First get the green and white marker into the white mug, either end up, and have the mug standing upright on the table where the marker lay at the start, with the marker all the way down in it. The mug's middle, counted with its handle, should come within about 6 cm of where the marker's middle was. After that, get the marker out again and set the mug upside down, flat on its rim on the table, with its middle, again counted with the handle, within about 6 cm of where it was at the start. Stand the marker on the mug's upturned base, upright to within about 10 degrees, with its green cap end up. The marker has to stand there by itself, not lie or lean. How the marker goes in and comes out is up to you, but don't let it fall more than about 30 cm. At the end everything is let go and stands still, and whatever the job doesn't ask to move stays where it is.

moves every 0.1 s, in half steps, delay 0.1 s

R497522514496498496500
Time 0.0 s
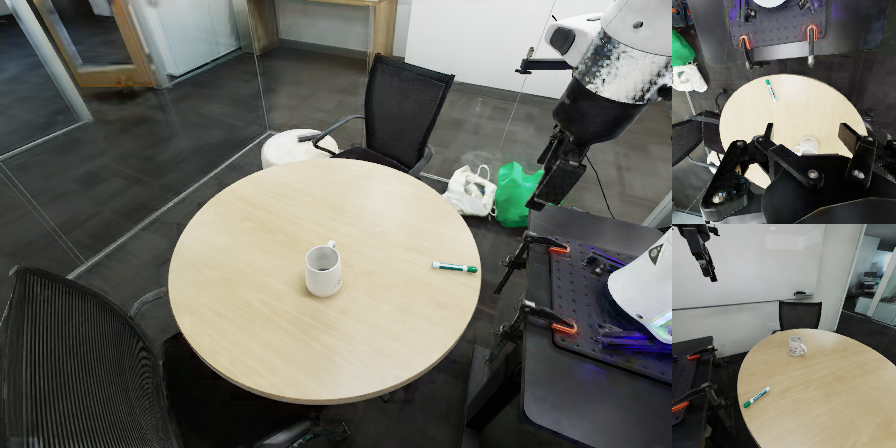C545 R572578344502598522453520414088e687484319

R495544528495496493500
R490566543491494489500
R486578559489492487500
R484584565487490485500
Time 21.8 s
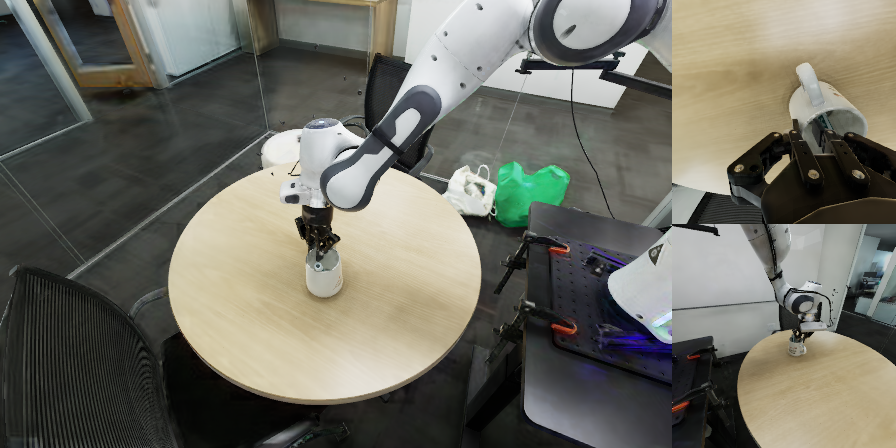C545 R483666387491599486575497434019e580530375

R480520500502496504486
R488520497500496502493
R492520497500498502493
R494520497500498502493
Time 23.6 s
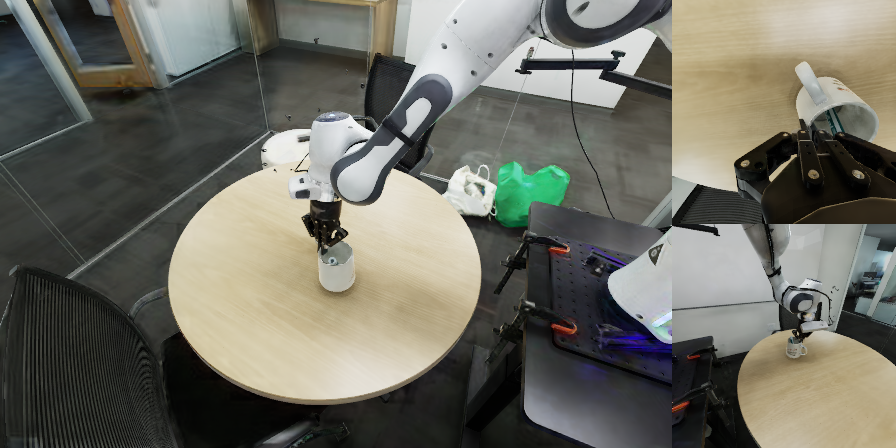C545 R491663389492599486582499443006e584524378

R607454492500478502493
R601456489500478502493
R605456492500478502493
R609454494500478502493
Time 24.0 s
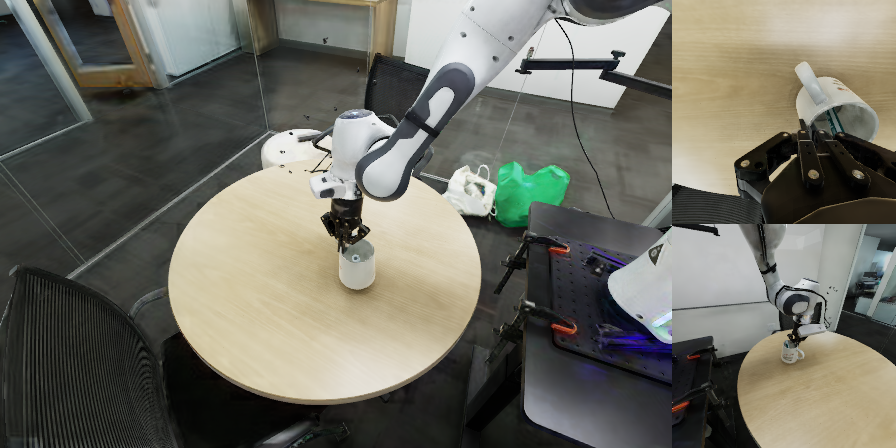C545 R504663389493599484588498452007e590518381

R601454495500480502493
R605454496502478502493
R607454496502478502493
R597456495502480502493
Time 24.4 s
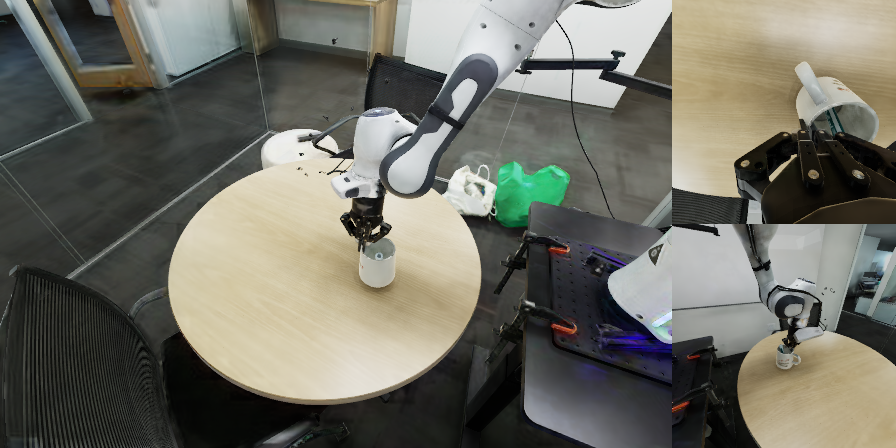C545 R516663389495598483591498460007e595513383

R601456493502478502493
R605456496502478504493
R597458495502480504493
R601458495502480502493
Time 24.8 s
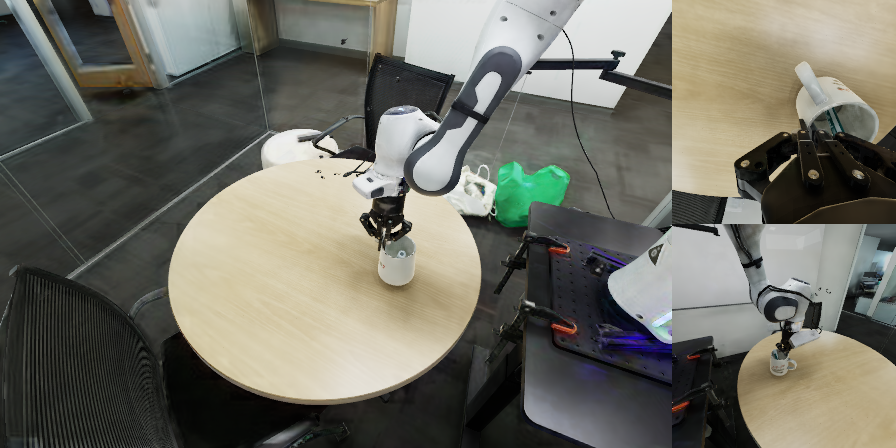C545 R530662389496598482595499470007e602508386

R605458496502478502493
R595458497502480502493
R599460497504478502493
R603460498504478502493
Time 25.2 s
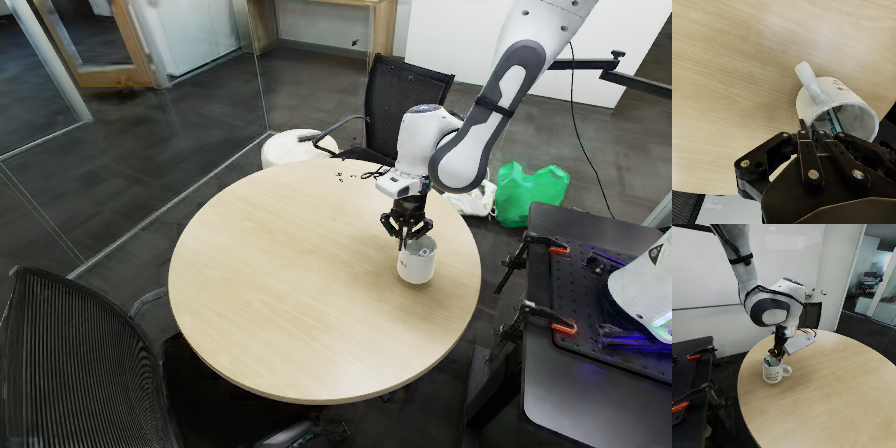C545 R543662390498598481598498480007e608504387

R595460497504480502493
R599464497504480502493
R603466498504478502493
R587466496504482502493
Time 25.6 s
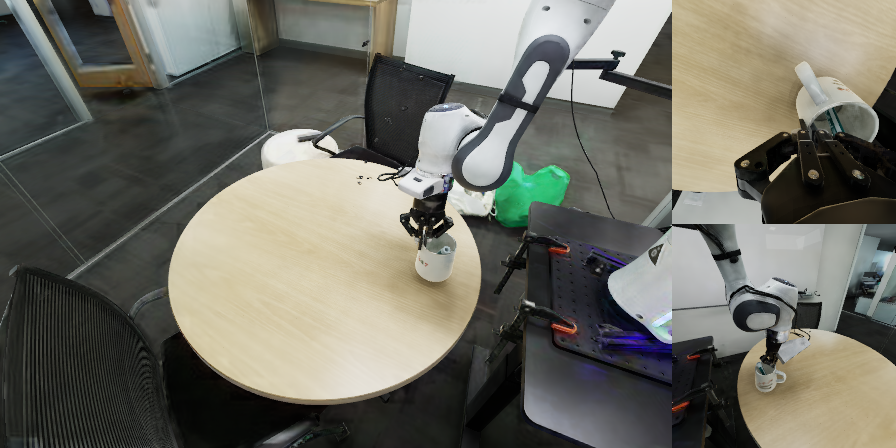C545 R555662390499598481599499490007e614501388

R581476498504484502493
R576484499504484502493
R562496500506486503493
R550506501504490500493
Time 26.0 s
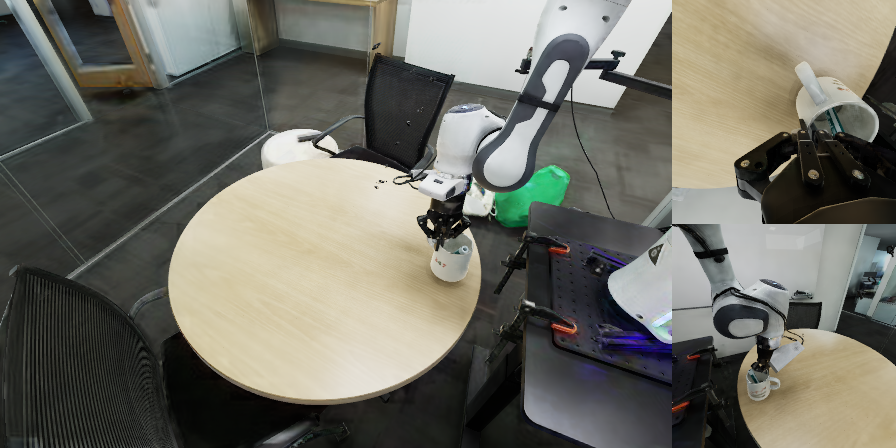C545 R565663390500598481600499497007e617500389

R532510501504494502493
R516516500504496502493
R506518497
R502518496
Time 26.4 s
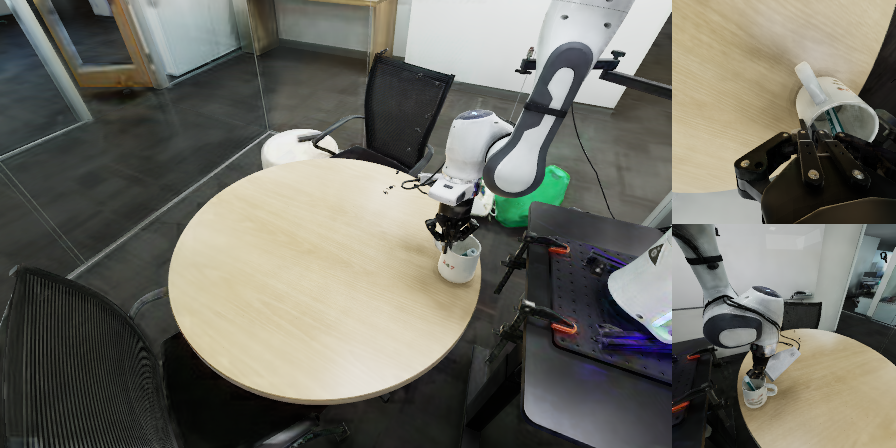C545 R569666390501598482600499499007e617501390

R502514498
R502514498
R502514498
R504514498
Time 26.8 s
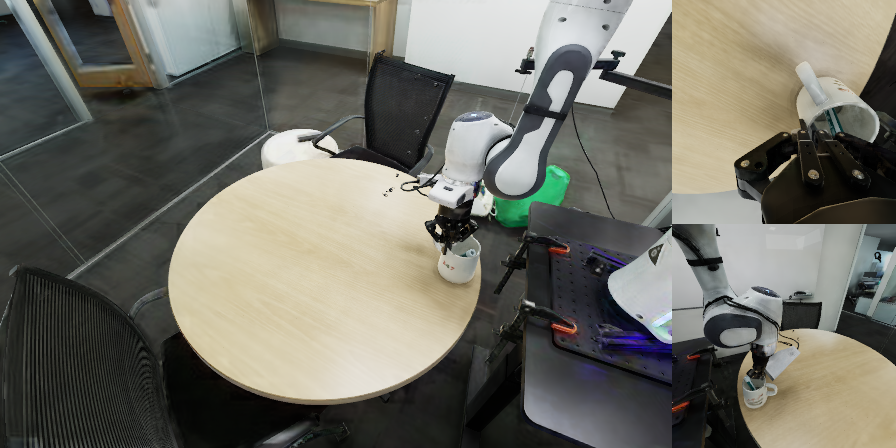C545 R569666390501599483600499501007e616501389

R504514498500502502529
R504514498500502502529
R504514498500502502528
R500508498500502502518
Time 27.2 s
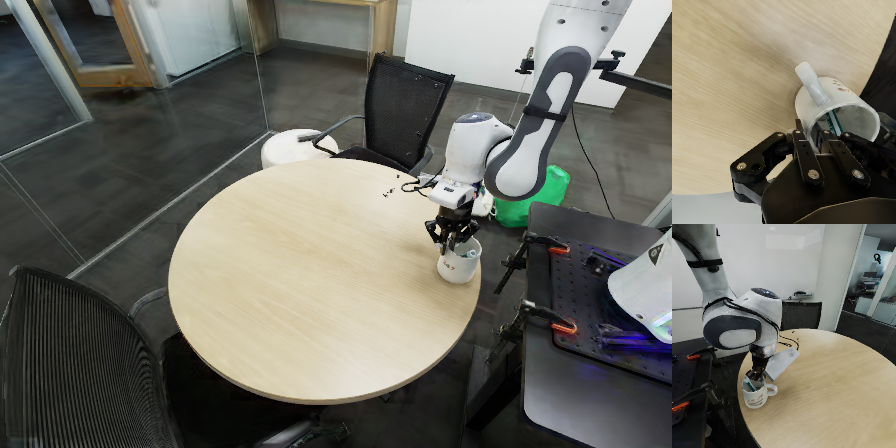C545 R569668390501598483600499501027e615502390

R498500498500502500509
R498496500
R498492500
R500492500
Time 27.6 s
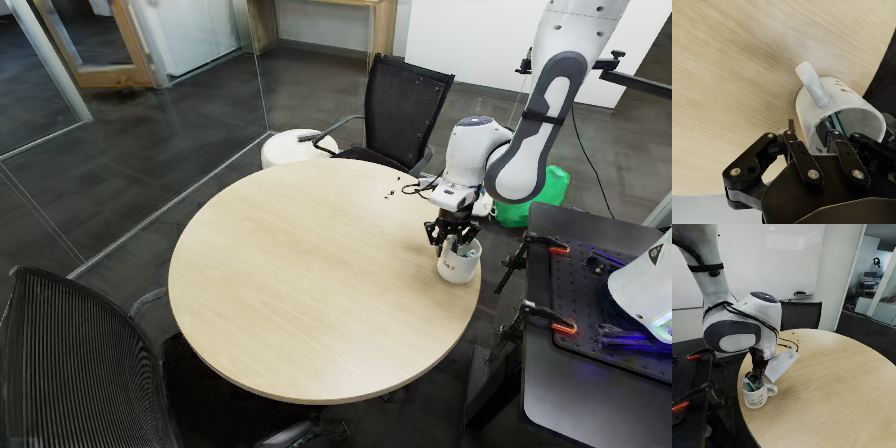C545 R569669390500598482600500500036e615504391

R502492500
R502494500
R502494500
R502494500
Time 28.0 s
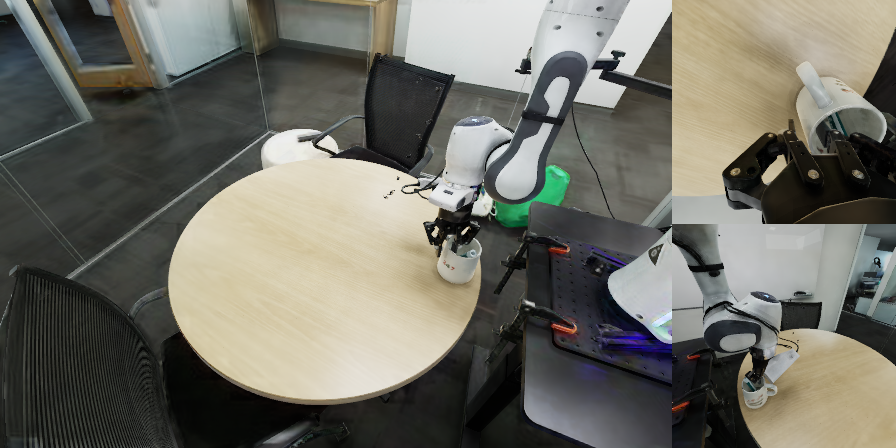C545 R569669390500598482600500500036e615503391

R502478500
R502464498
R506440499
R512420499498498498500
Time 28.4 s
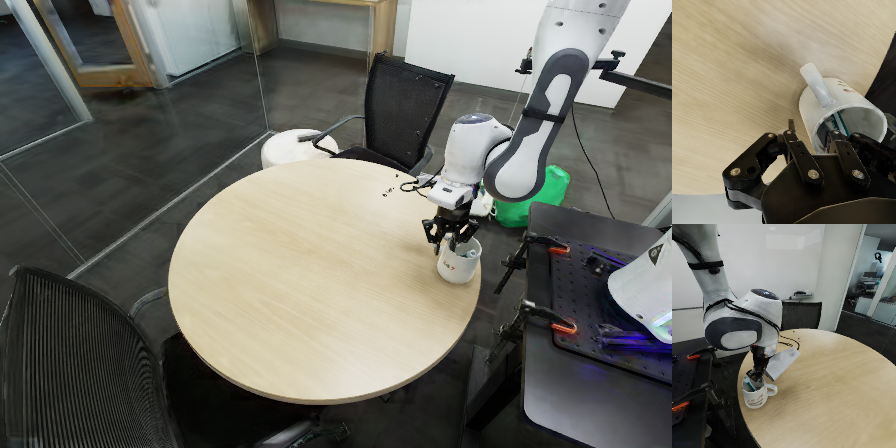C545 R567667390499599483600501500036e616502390

R519414510494492495500
R524416520490486495500
R527434535486476495509
R524452544482468496509
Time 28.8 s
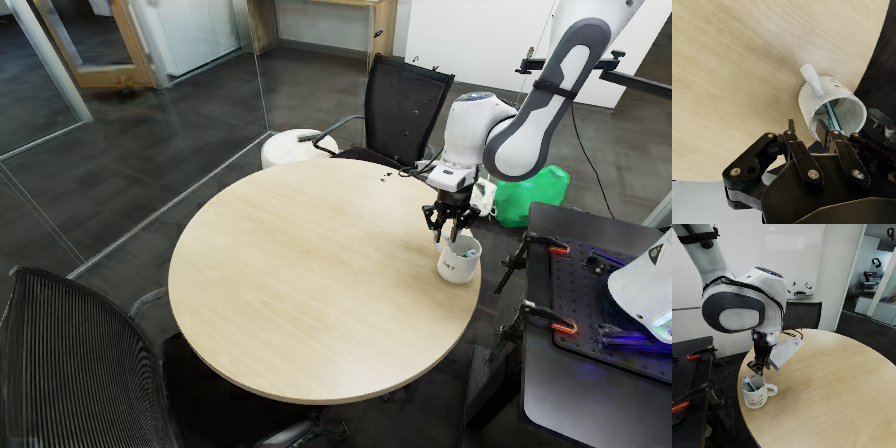C545 R568654393502598481600499505038e624495387

R517474554478462496513
R507490555474462498506
R498500542476468498500
R491508531476472502500
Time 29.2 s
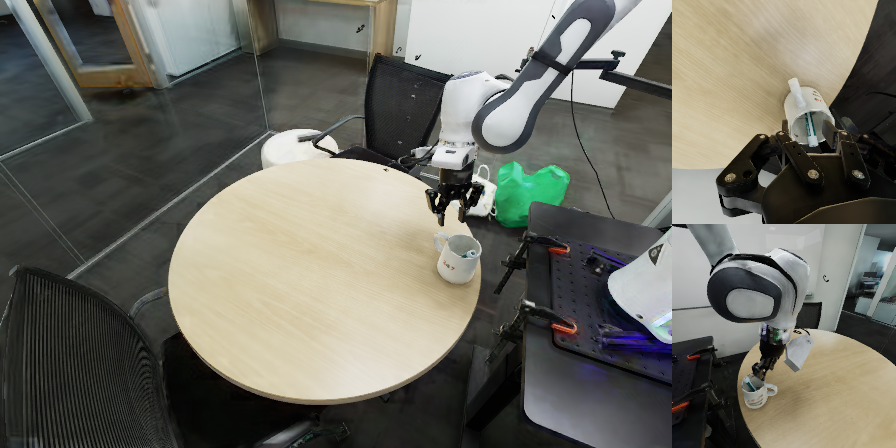C545 R572650403510597477597495522051e630494388

R488512521476476502500
R488512517478478502500
R489512511480484502500
R489510509482486504507
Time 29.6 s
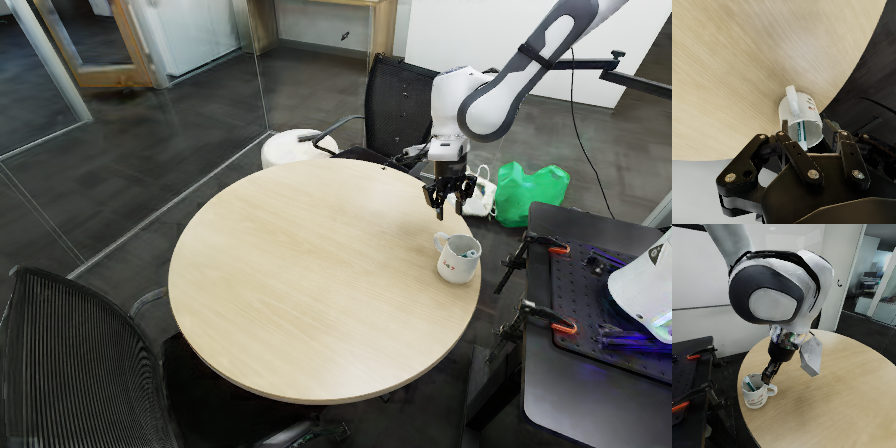C545 R571650407514595472595495532051e630497391

R491510509482486504507
R493508509482484502505
R493508505484488502500
R491508505484488504500
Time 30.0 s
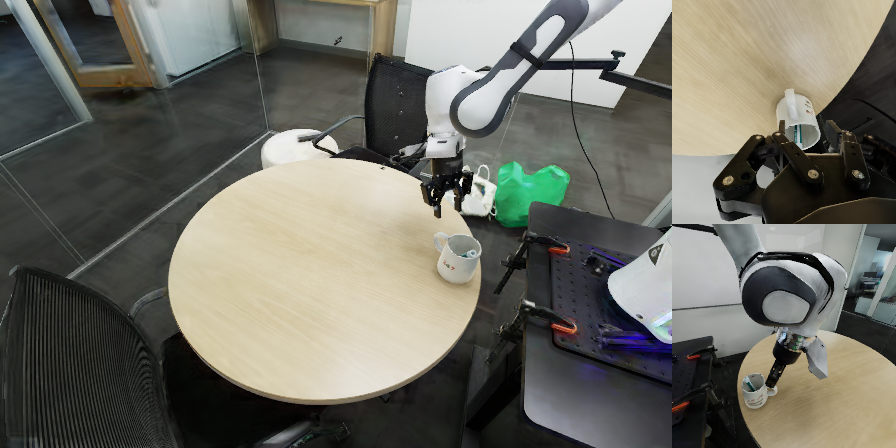C545 R571650409516594470593496537059e631499393

R493508505486488505500e517534534
R494508503486490503500e519532534
R494508501488492503500
R494510497487494505500
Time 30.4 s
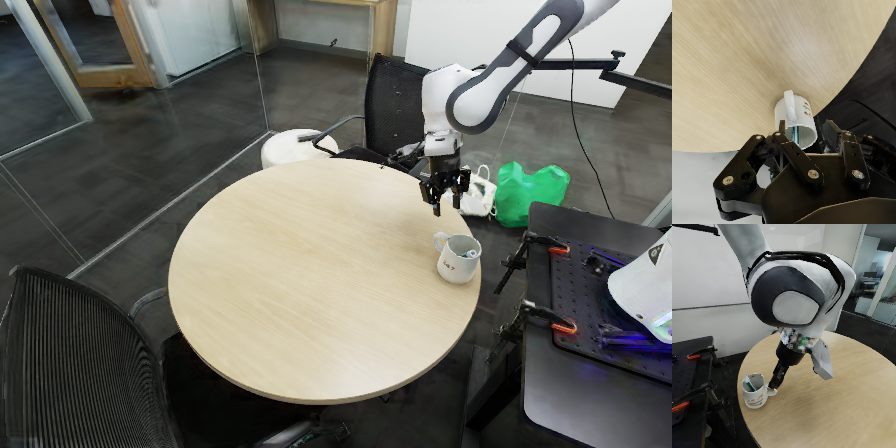C545 R571650411518593469592496540058e631501395

R494510495487494505500
R497508494490496503500
R497508494490496503500
R496506496492496503500
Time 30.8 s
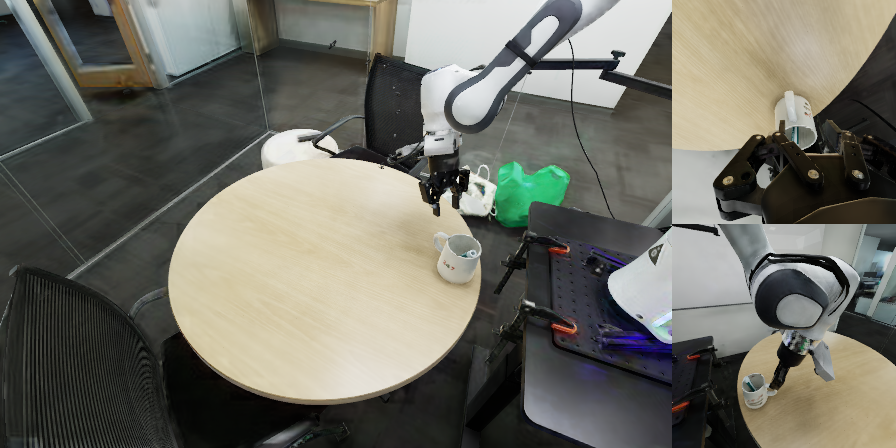C545 R571651411518593467591497541058e632502397

R496506498494498503500
R496502498
hold
hold
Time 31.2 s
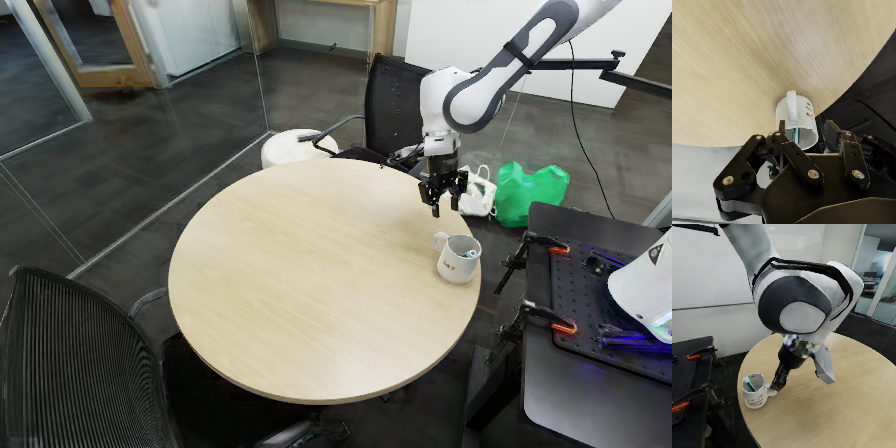C545 R570652411517592464591500542058e633504398

R500496498
R500496498
hold
hold
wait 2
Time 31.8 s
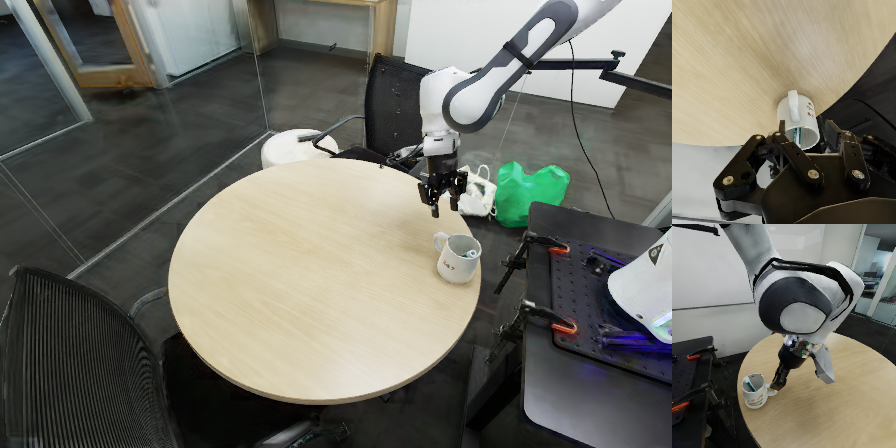C545 R570652410516592464591500542058e633504398

hold
R504498500
R504498500
R504498500
R504498500
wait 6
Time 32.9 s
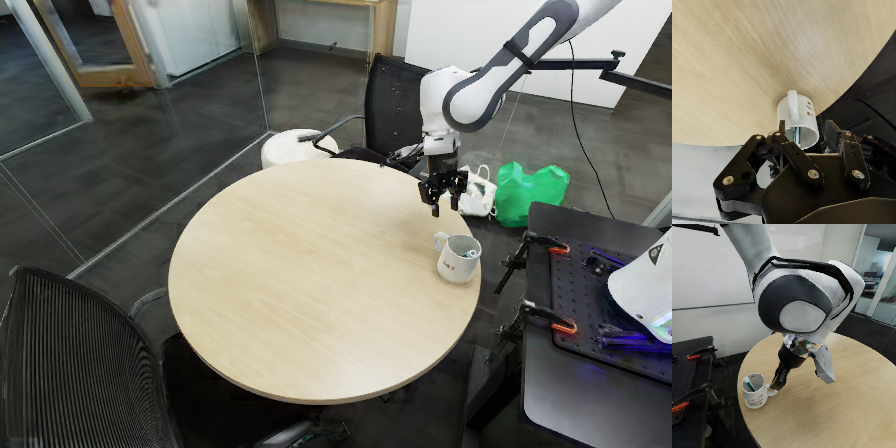C545 R570651410516592464591500542058e633504398

hold
hold
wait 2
R494518499500494500500
R492534497500490500500
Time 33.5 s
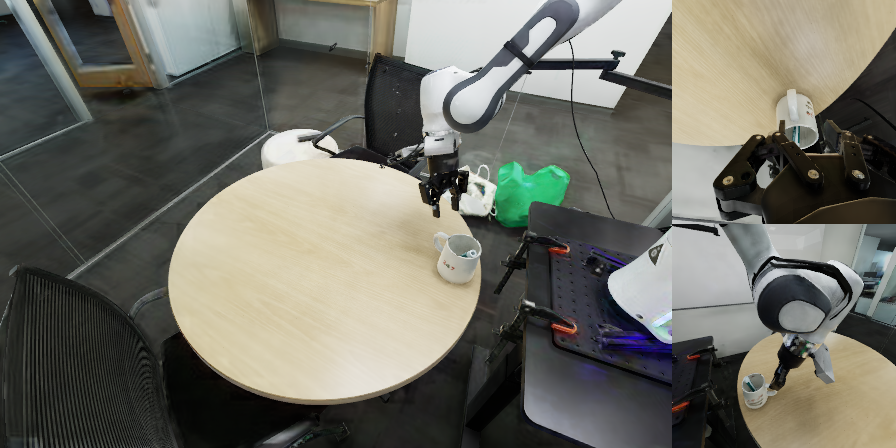C545 R571651410517592464591500542058e632504398

R486560495500482500494
R480576496500480502494
R476578498500482504500
R474578502499486506500e488576547
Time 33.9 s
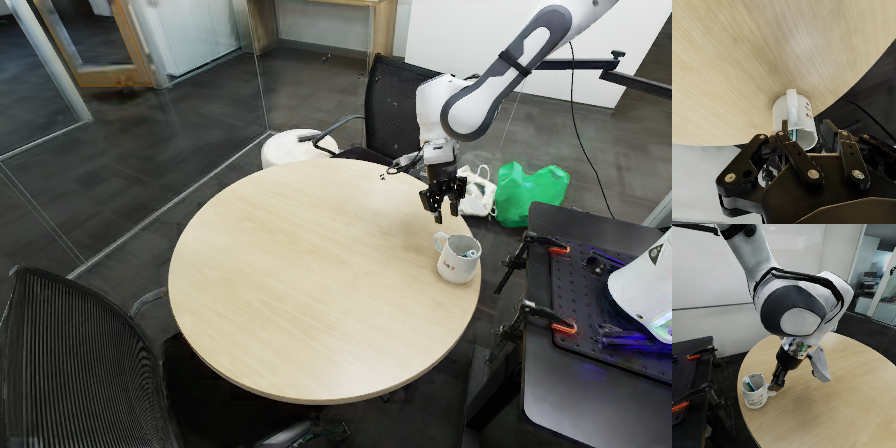C545 R571657408522591466586498550052e629507399

R476574504499488506500e494574546
R475568506499490506500
R475556506499494506500
R477550506
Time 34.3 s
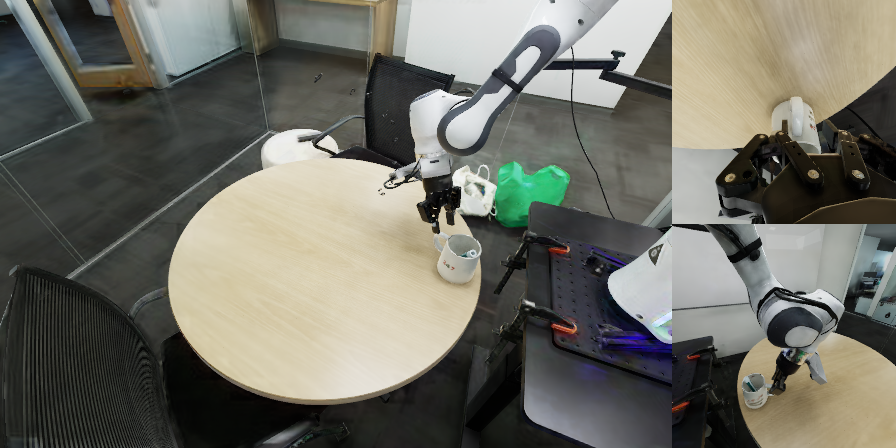C545 R571664407524591467583499556052e627512403

R477546506
R480544504
R482538504e506544525
R484538502e510544525
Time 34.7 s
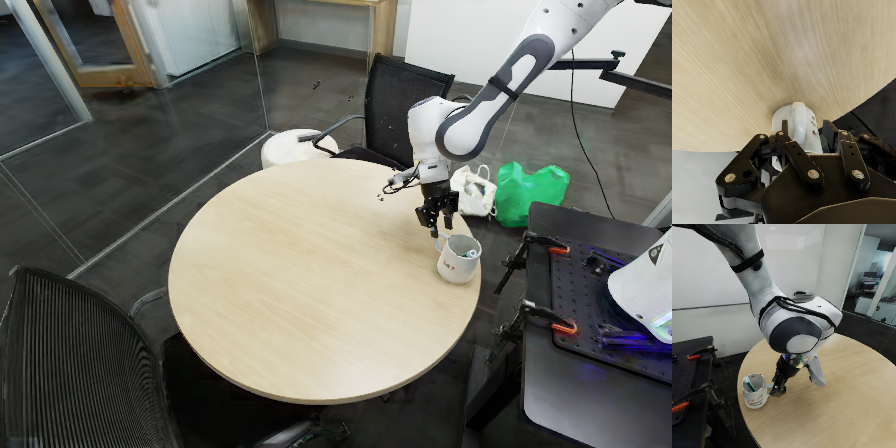C545 R570667407524591467582499557052e627515404

R484540502
R484540500
R484534500502504504500
R482530502502506504500
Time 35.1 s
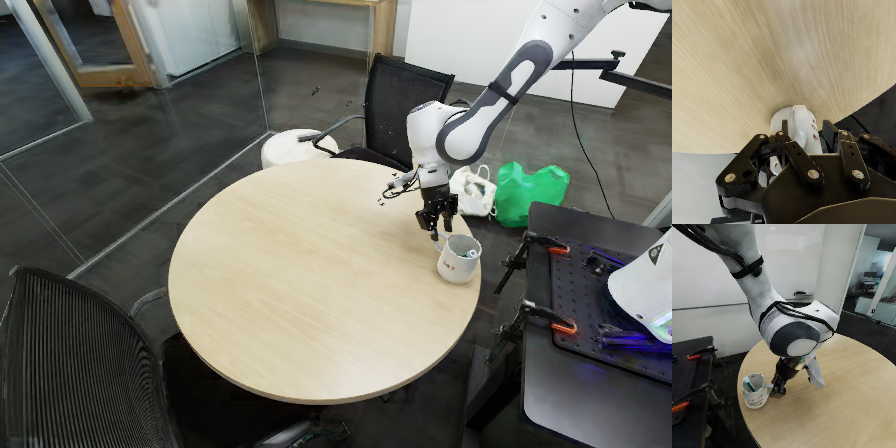C545 R571669406525591467581499559052e626517405

R482526504502506504500
R481524506502506504500
R481522506502506504460
R484522504502506504460
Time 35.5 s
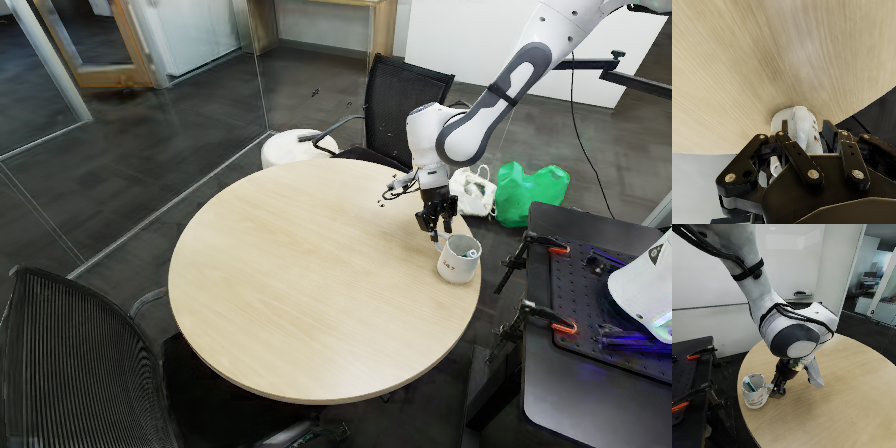C545 R571670406525591468581498559049e626518406

R484520502502504504460
R488514499500504504461
R490506499500502504471
R496500500500502502481
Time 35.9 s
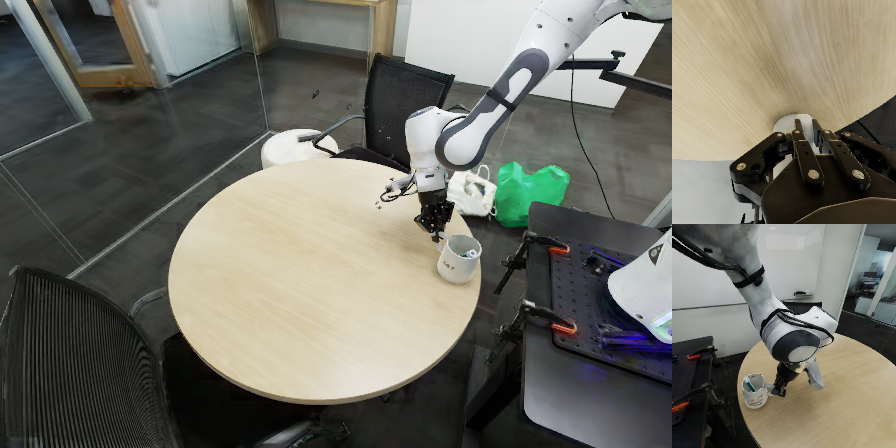C545 R569672407523592468582499557018e627520407

R496500500500500502482
R496500498500500500482
R496500498
hold
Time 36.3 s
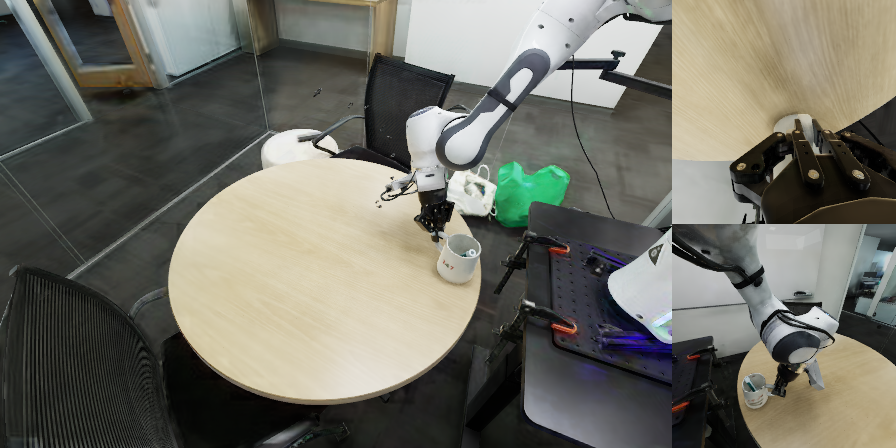C545 R568672407522592468582500557018e628520407

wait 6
R503482494
R507464491
R512432483
R522402478
R534378475
R548364476502500496490
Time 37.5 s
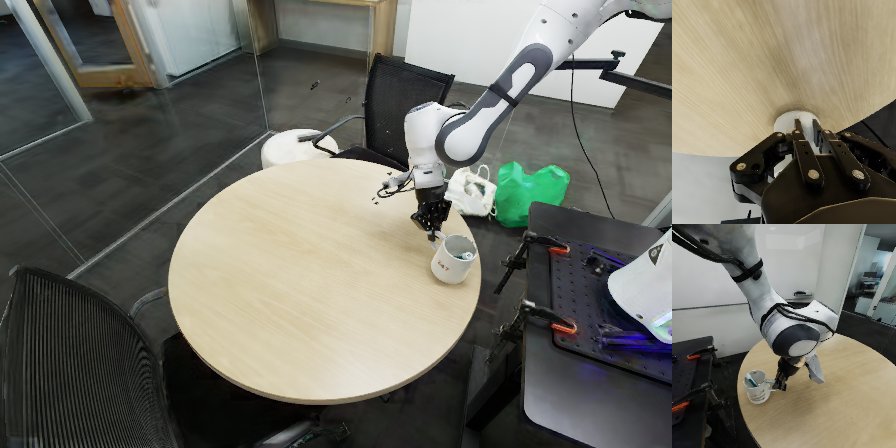C545 R565666404519592467583503556018e630517406

R546370484509502495490
R541384492514504495490
R522410502522508500490e521402430
R501432512528514503490e506416432
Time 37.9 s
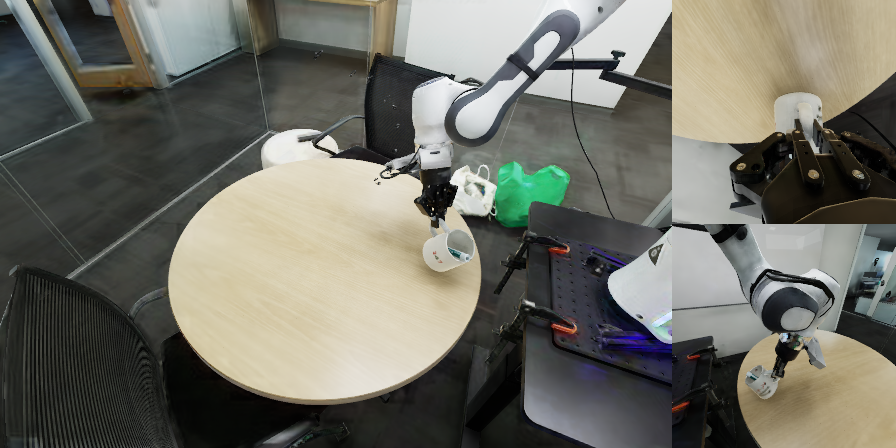C545 R564652404516594471584502554018e634506400

R480454522535518509490
R467468535541520512490
R458476542545522512490
R453480548547524512490
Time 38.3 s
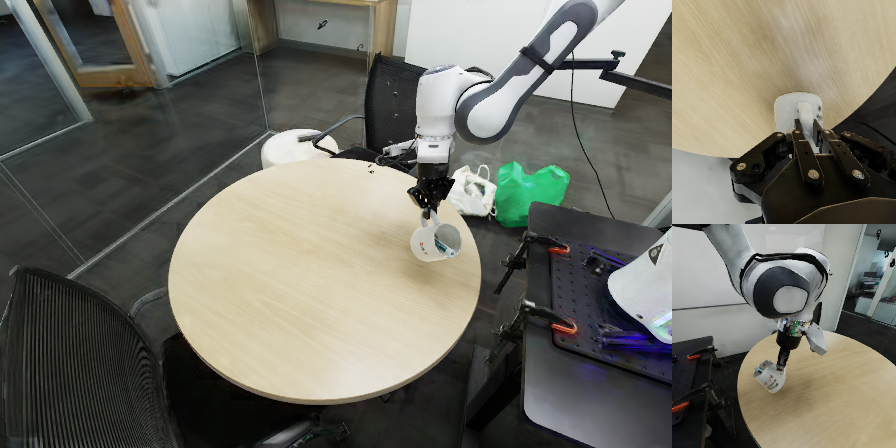C545 R556649407505599485589502545018e631501395

R451478552549524513490
R447476555549524513490
R444470559551524511490
R438466564551524511490
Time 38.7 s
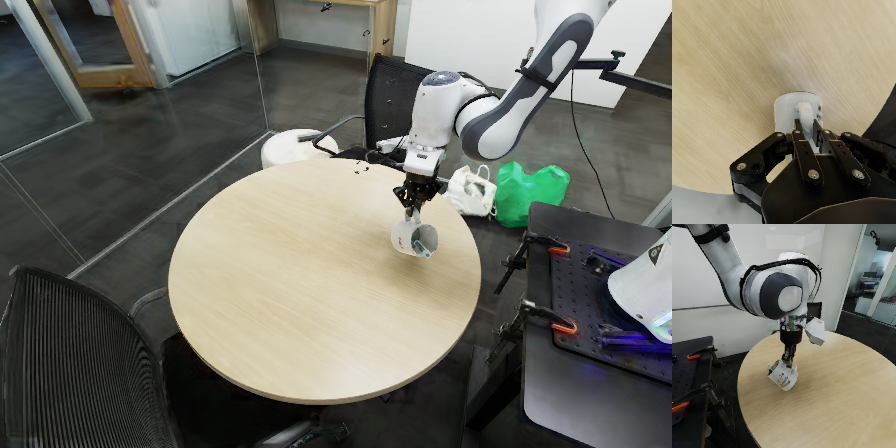C545 R547651411498600503594501535018e623500392

R429464568553524511490
R425462569553526511490
R423460571553526511490
R421462575553526509490
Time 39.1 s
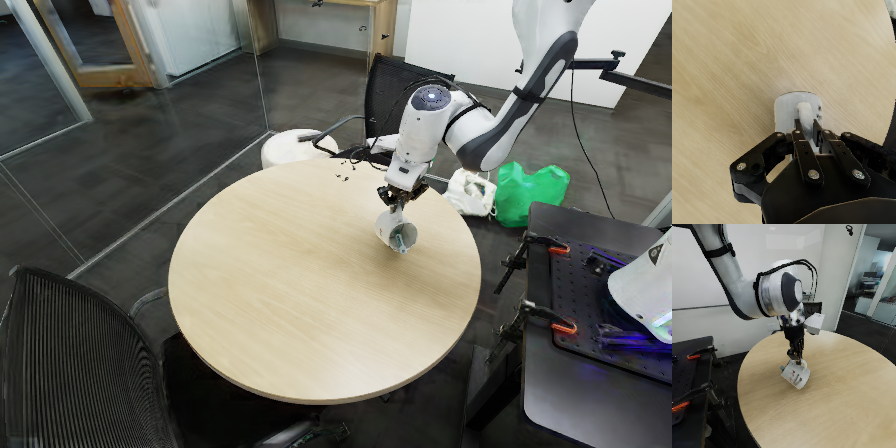C545 R535651417495596529597499522018e609501385

R425468575554526507490
R425474575552526507490
R432482562545522508490
R441486551541520508490
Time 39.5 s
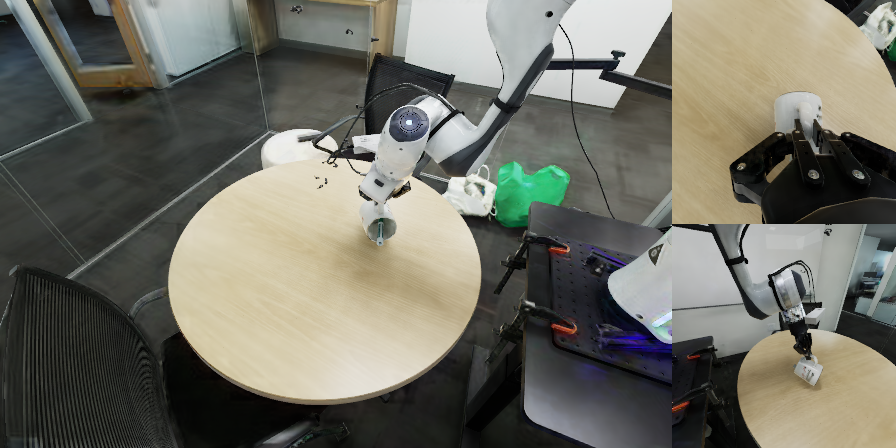C545 R524650423496587550599498510018e599504379

R459492532534516505490
R472494517528512503490
R484494499520508502490
R493494487516506501490
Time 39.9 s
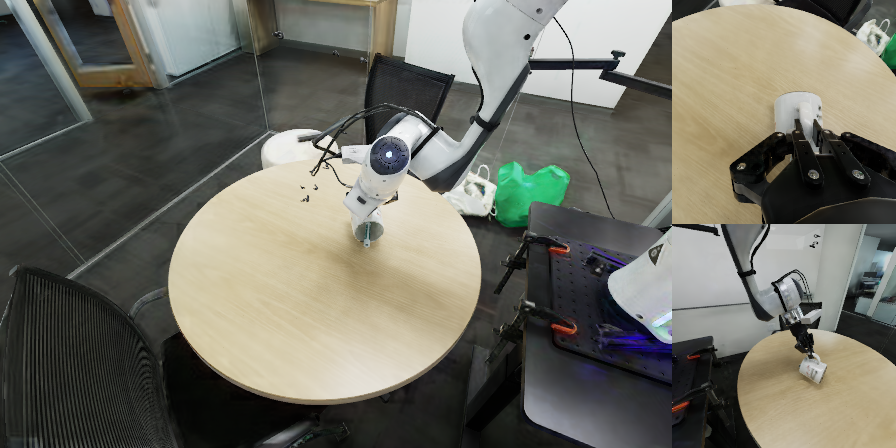C545 R519654421498581558600499504018e593509377

R500488482514504501490
R502484478512502501490
R504480476512502501490e491482465
R509480471510502499490e493480465
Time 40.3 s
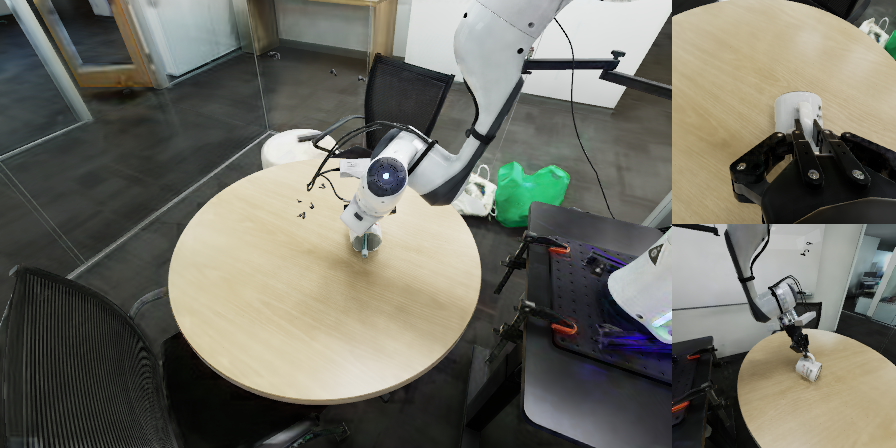C545 R517657414498580559600500504018e589511374

R513482471510502499490
R515484471508502499490
R518484478508504499490
R520486480506504499490
